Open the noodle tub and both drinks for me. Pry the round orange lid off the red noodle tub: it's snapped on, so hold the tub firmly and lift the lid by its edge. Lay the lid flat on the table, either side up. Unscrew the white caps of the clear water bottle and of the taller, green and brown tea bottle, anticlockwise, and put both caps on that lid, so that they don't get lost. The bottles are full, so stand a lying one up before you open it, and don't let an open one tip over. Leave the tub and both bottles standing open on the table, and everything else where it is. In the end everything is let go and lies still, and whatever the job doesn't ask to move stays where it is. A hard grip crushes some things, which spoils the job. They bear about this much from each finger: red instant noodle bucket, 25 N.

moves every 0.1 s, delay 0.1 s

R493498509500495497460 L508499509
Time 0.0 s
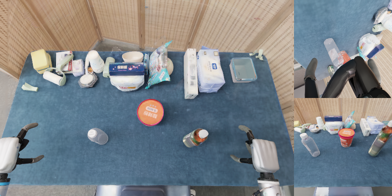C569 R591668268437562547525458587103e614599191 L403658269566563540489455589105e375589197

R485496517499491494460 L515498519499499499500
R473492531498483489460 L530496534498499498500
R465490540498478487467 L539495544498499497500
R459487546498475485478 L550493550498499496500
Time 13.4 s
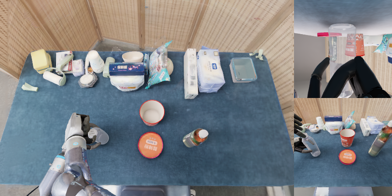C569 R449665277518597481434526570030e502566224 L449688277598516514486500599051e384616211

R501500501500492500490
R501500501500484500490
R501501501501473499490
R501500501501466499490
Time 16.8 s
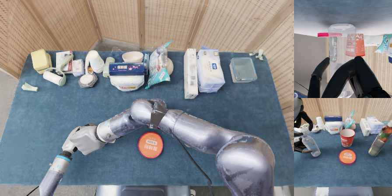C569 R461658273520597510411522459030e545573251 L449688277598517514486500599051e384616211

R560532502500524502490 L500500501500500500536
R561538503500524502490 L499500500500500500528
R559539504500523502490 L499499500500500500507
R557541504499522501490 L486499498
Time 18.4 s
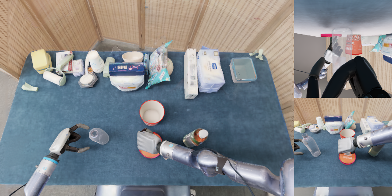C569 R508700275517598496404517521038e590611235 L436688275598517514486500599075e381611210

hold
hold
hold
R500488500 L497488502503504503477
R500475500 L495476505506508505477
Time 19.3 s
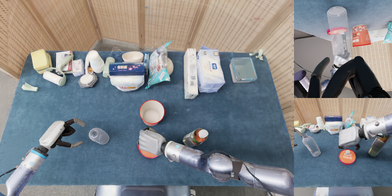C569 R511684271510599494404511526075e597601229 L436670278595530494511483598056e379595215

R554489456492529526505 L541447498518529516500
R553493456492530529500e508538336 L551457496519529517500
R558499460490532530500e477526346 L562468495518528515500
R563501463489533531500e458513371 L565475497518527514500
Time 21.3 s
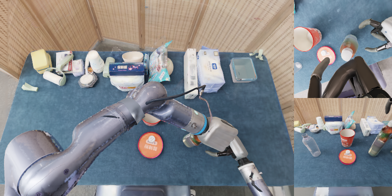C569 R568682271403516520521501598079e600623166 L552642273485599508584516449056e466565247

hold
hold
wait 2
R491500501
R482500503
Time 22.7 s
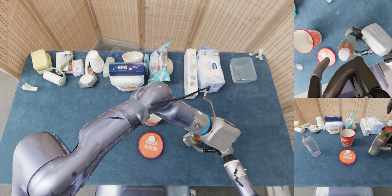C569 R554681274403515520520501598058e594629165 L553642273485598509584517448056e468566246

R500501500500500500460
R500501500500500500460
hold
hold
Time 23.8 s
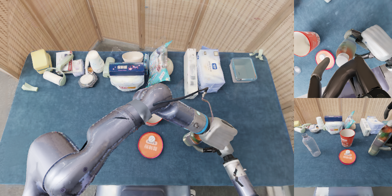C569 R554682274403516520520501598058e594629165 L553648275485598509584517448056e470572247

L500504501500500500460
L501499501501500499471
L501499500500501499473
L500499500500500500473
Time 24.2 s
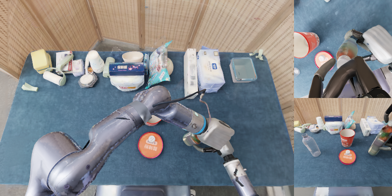C569 R555682274403516520521501598058e594629165 L553651275485598509584518448033e470573248

L500498500500500500473
L500498500500493500490
L500499500500485500490
L500499500500472500490
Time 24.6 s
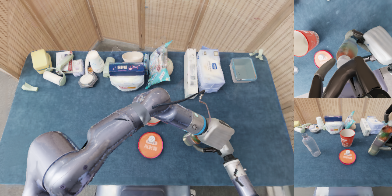C569 R555682274403516520521501598058e594629165 L553651275484598508587518454033e469571247

L500499500501464500490
L499499499501460500490
L499499499500457500490
R498500499 L498498498500454500490
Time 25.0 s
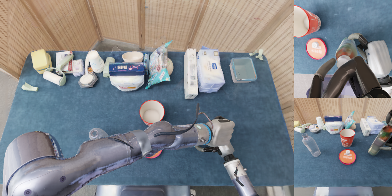C569 R555681274403515521521501598058e594629165 L554651275483599501598517495032e467563245

R498500499 L498496498500452501490
R498500499 L499495499501451501490
R498500499 L500494499502454501490e554518465
L502493500502464500490e544523467
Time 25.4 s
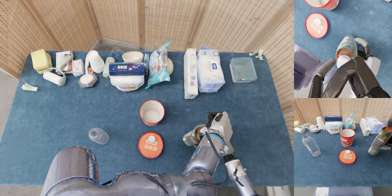C569 R555682274403516520521501598058e594629165 L553650275485598489582519554032e478566238

L503495500501470499490
L503493501501484499490
L503490501501495499490
L503487501
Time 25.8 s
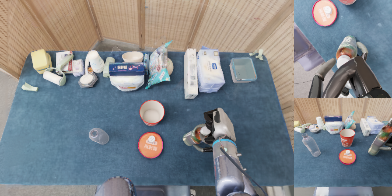C569 R555682274403516520521501598058e594629165 L552648275489598486559518579032e491573228

L503484501
L503486501
L501490501
L500495501
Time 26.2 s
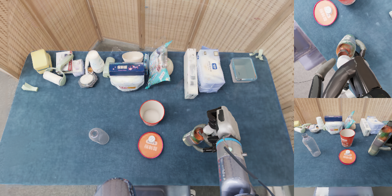C569 R554682274403516520520501598058e594629165 L553644275489598486560517578032e490571228

L500497501
hold
hold
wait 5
R501500500500501500530 L493499505496504497490
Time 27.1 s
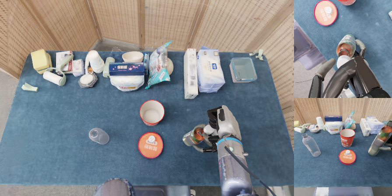C569 R554682274403516520520501598058e594629165 L553643275489599486559517579032e489570229

R501500500500501500530 L486497509492507495490
R501500500500500500523 L471502515486514491490
R500497501501499500506 L464509515482521488490
R508498499 L452523511483525489490
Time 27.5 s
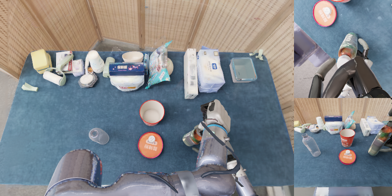C569 R555682274403516520521502598075e594629164 L546643279495596474572522565032e473565241

R517498497 L453533502485527488490
R526499495 L458539492490525491490
R530499495 L466535492494519493490
R520499497 L481522492497511496490
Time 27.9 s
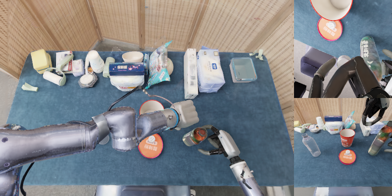C569 R562682272403516520521502598075e597626165 L528656281492592462593521531032e441572255

R521499497 L481526488499511496490
R529498495 L474535483504519496490
R531500495 L468548473505519498490
R521499496 L470549470508517498490
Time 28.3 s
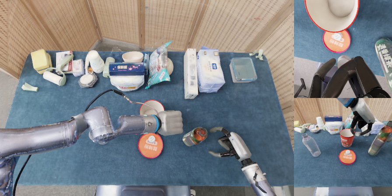C569 R573682270403516520521502598076e601622167 L517669278486594470598517508032e426587256

R509498498 L476546469513516498490
R504499500 L480545470513512499490
L488539473513510500490e478551474
L492535476512507500490e480560465
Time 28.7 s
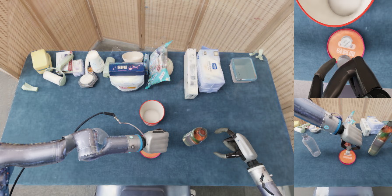C569 R576682269403516520521501598076e603620168 L507687269482598493598517491032e413604250

L499526484506502499490
L502521490502501499490
L502518496
L500517498
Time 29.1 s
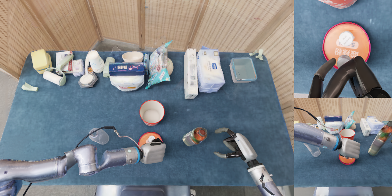C569 R576682269403516520521501598076e603620168 L505697264482598503598518488032e409619241

L501509498499500499519
L502503498499500499519
L502499498500500500516
L500500499500500500505
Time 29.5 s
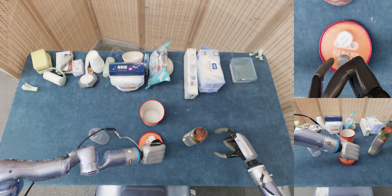C569 R576682269403516520521501598076e603620168 L505700264483598502598517488037e410619242

L502500498
hold
hold
hold
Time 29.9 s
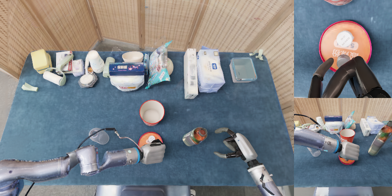C569 R576682269403516520521501598076e603620168 L506700264483599502598517488038e410619241

hold
L500490499
L500480500
L496466502
L490459502
L482456503
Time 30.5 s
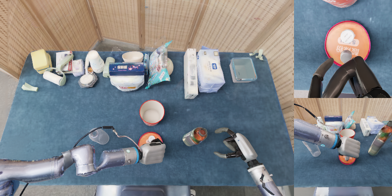C569 R576682269403516520521501598076e603620168 L504691263483599501598517488038e407615242

L476458503
L479469504
L486478503
L493490500
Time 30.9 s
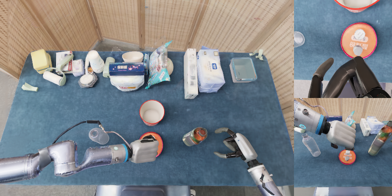C569 R576682269403516520521501598076e603620168 L497677265483599502598517488038e400601243

L498496500
hold
hold
hold
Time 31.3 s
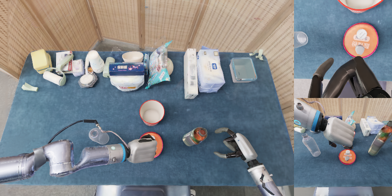C569 R576682269403516520521501598076e603620168 L496675265483599502598517488038e399598243

hold
hold
hold
hold
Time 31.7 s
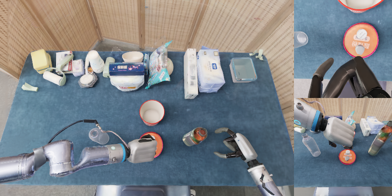C569 R576682269403516520521501598076e603620168 L496675265483599502598517488038e399598243

hold
hold
hold
hold
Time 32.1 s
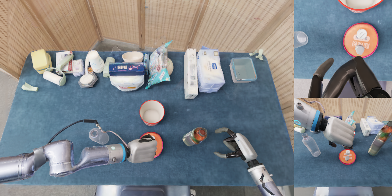C569 R576682269403516520521501598076e603620168 L496675265483599502598517488038e399598243

hold
hold
hold
hold
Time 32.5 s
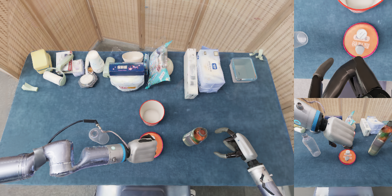C569 R576682269403516520521501598076e603620168 L496675265483599502598517488038e399598243

done
